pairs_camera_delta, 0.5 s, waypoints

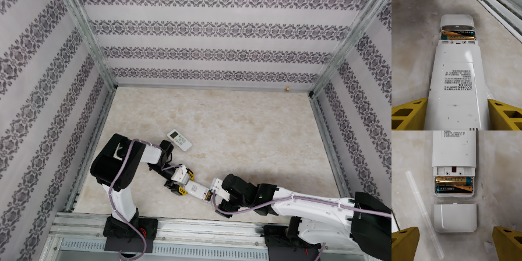R 105 270 804, -43 30 85, 42 -77 48, 71. L -31 236 868, 76 60 25, -44 76 -48, 53. Camera 872, -1 -53 -85

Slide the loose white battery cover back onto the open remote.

R: position x=-10 y=+13 z=+27 rotation rx=+0.2 ry=-0.3 rz=-0.2 grip=+1 | L: position x=-3 y=+0 z=+3 rotation rx=+0.1 ry=-1.4 rz=-0.2 grip=-15
